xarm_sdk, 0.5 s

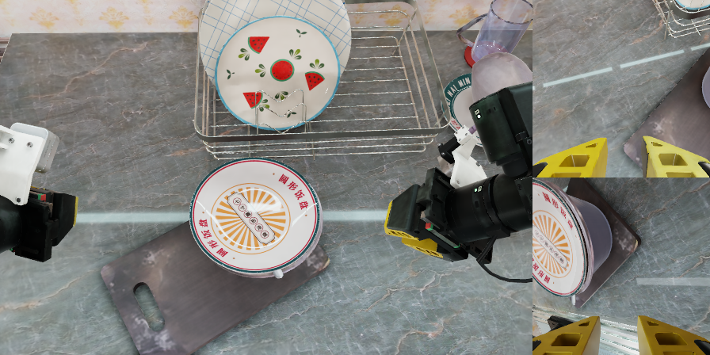R 240 -155 177, 18 52 -84, -26 -79 -55, 21. L 267 254 208, 67 -18 -72, -26 -97 1, 20. Camera -9 5 707, 52 0 -85, 0 -100 0
right.set_servo_cartesian([240.0, -154.7, 176.9, -146.7, -0.4, -18.7])
right.set_gripper_position(195)
left.set_servo_cartesian([267.1, 254.5, 207.8, 179.5, -43.8, -14.6])
left.set_gripper_position(187)

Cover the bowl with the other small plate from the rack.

finish()
